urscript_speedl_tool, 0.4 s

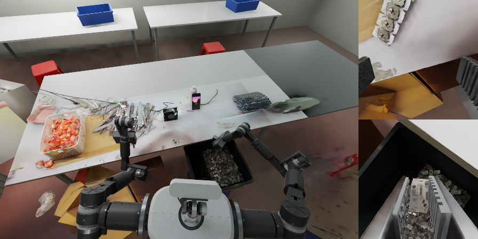R 286 1120 674, -35 89 28, 62 0 78, 17. L -347 1077 623, 1 100 -2, 100 -1 -6, 80. Camera 1163, 1 78 63, 100 -2 0

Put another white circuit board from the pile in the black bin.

speedl(in_tool([-0.023, 0.008, 0.001, -0.01, -0.03, 0.04]), a=5) # right
rq_move(220) # right
speedl(in_tool([0.000, 0.000, 0.000, 0.00, 0.00, 0.00]), a=5) # left
rq_move(0) # left
